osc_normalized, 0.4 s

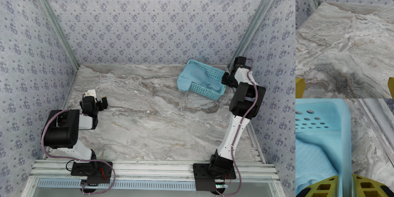R 518 -473 73, 41 -12 -90, -49 -87 -11, 14. L 378 354 75, 87 22 -45, 24 -97 -2, 93. Camera -180 8 902, 57 2 -82, 2 -100 -1

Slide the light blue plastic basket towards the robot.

[-0.079, 0.126, 0.027, 0.009, -0.005, 0.024, 0.99, 0.000, 0.000, 0.000, 0.000, 0.000, 0.000, -1.00]
